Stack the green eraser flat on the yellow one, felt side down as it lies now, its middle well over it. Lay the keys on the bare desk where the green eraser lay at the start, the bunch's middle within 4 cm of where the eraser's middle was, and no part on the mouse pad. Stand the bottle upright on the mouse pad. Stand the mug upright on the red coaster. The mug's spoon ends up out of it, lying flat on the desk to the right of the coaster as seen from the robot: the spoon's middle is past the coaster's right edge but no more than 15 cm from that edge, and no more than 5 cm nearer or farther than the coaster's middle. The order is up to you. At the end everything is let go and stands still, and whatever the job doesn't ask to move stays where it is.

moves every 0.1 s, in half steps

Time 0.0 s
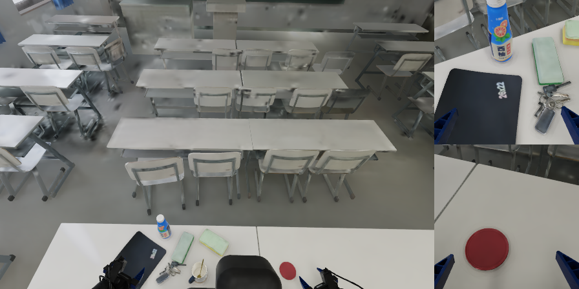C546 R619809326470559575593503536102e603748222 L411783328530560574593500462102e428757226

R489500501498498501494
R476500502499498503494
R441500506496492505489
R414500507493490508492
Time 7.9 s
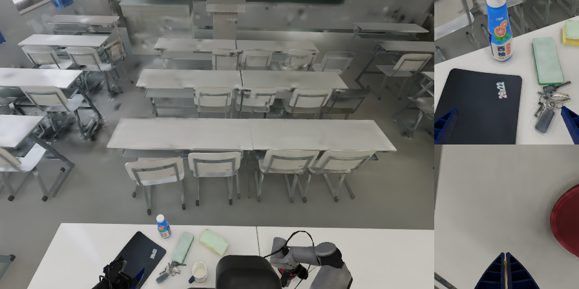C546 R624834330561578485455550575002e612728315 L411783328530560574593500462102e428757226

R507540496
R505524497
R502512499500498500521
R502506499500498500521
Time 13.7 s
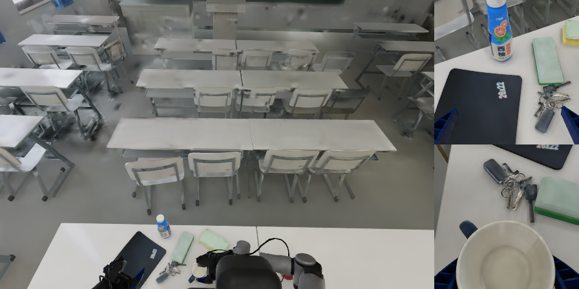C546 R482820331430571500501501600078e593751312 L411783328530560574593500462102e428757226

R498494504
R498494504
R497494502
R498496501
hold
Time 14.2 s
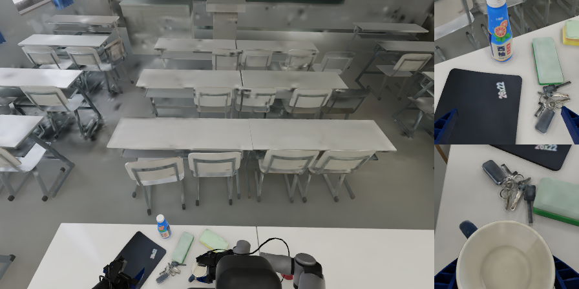C546 R482819332429571500501501600078e593751312 L411783328530560574593500462102e428757226

hold
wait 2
R511500499
R523500501
R556500505
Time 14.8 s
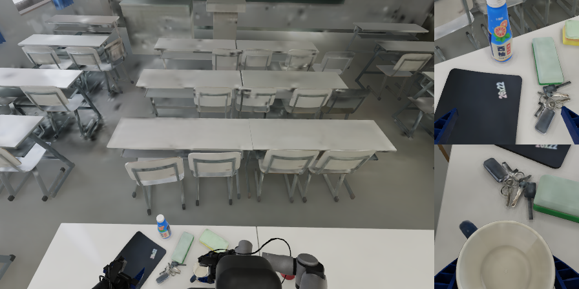C546 R485819331429570500500501600078e597750311 L411783328530560574593500462102e428757226

R585498507500504500490
R614500511502508499490
R629500509500508500490e595464448
R636500508499506498490e591458441
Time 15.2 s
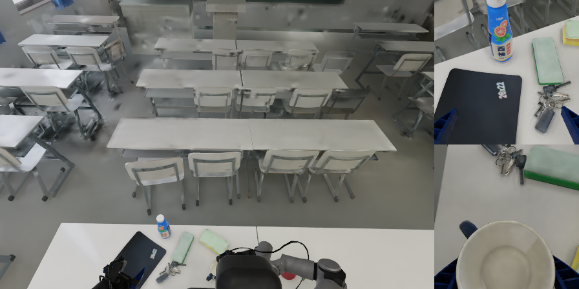C546 R508818333429570502503500600078e613743303 L411783328530560574593500462102e428757226

R637500510499508498490
R636500512500508500490
R638502511501508497490
R640504512500510496490
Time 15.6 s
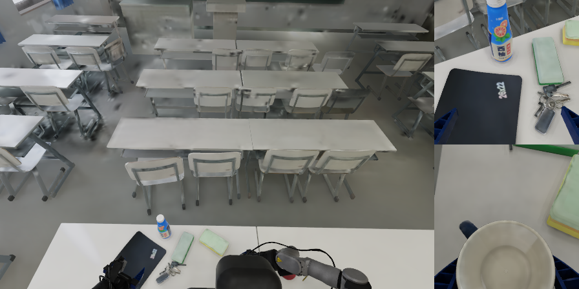C546 R531817334428570504506500600078e626733293 L411783328530560574593500462102e428757226

R639502510499510498490
R641504509499508498490e531476437
R643504508498508497490e523482443
R641502509498510497490
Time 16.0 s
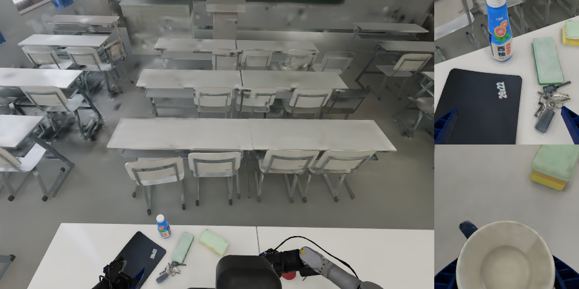C546 R562816336429570508510500599078e633727281 L411783328530560574593500462102e428757226

R641502509499510498490
R643502508499510498490
R643502508498510497490
R624506508498508497490
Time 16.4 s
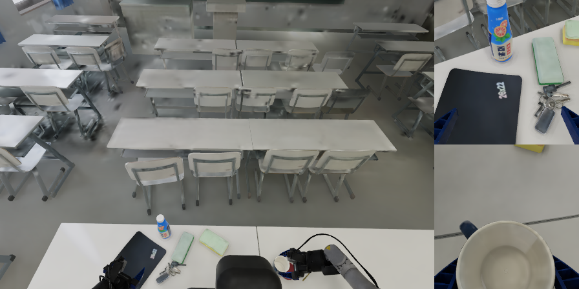C546 R589816337430570511515500599078e634726277 L411783328530560574593500462102e428757226

R605510507497506499490
R567524505e484538512
R540536510
R513530506
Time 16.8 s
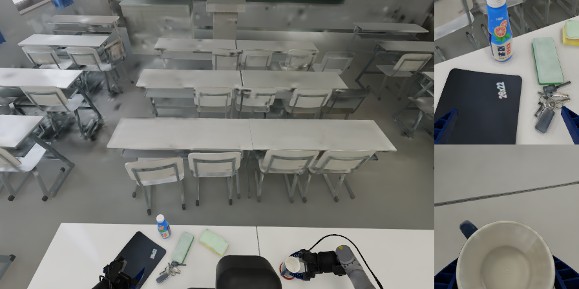C546 R602822338430570512517501599078e632732279 L411783328530560574593500462102e428757226

R506522503
R502510499500502500523
R501504497500502500523
R502502496500500500519
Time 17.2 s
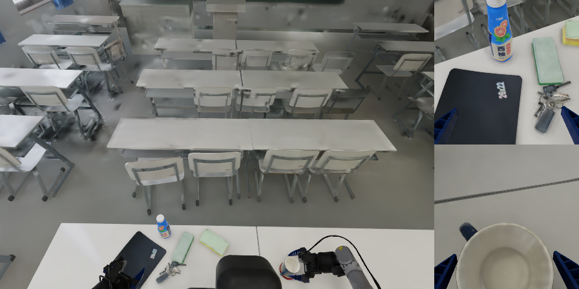C546 R601823339430570513518500598098e631734280 L411783328530560574593500462102e428757226

R504504495
R502502496
hold
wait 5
R515488498 L505504520
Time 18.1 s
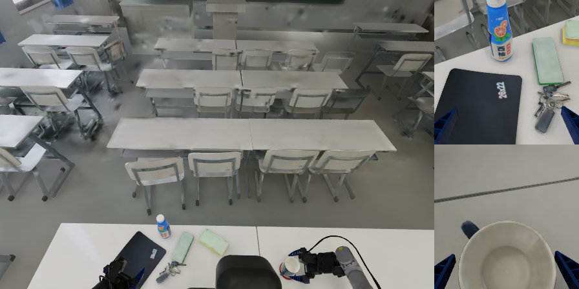C546 R602823338430570512517500598100e631733280 L411783328530560574593500463102e428757227

R526476497 L510508538
R548452496 L523514577502500499494e469502531
R561436490 L531522607503498498494e462508551
R567428489 L540528620502500499493
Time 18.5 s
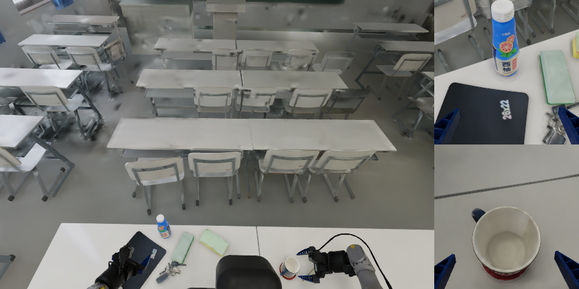C546 R612813336430570512517501599100e633727279 L414787345528559575594500465096e423759235

R561424490 L542526626502500499495
R547440494 L542522626504502500494
R533456497 L539522621503500498500
R513478499 L530516589502500499494
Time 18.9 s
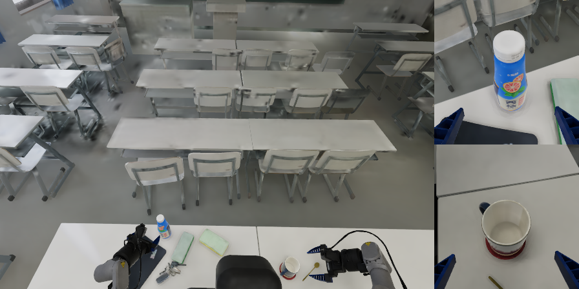C546 R620802335430570512517501598100e635721279 L421792367528558577594500466090e420765252

R505492501 L523508561
Re502488503 L510504529
Re502488503 L504500511
hold
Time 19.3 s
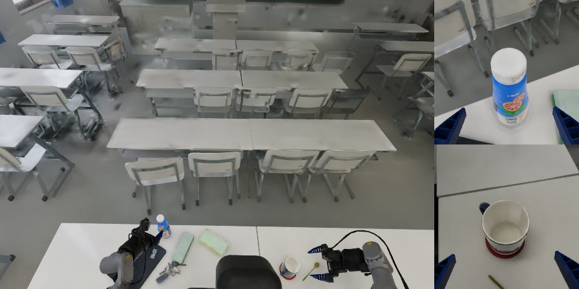C546 R620801335430570512517500598100e636719279 L423793374528558577594500465086e420766259

hold
hold
hold
hold
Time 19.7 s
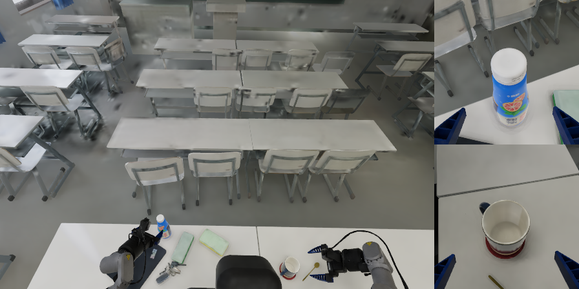C546 R620802335430570512517501598100e636720279 L423793374528558577594500465086e420766259

hold
hold
hold
hold
L506510515
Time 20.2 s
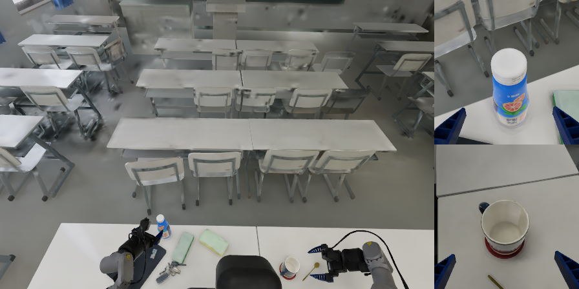C546 R620801335430570512517500598100e636719279 L423793375528558577594500465086e420766259

L511520528
L519526537
L521530541
L521530541
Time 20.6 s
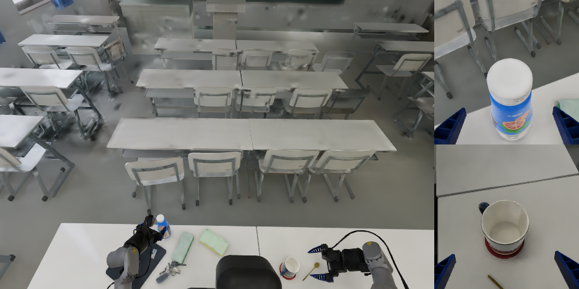C546 R620801335430570512517500598100e636719279 L426799383528558577594501465086e422768266

L518528540
L514522533
L513518527
L508510514502500499460
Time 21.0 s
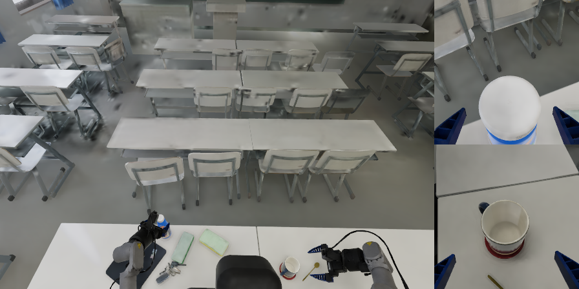C546 R620801335430570512517500598100e636719279 L429803389528558577594501465079e424769272

L506504503501500497460
L502502499499500498460
L501502497500500500460
L501500497500500500460
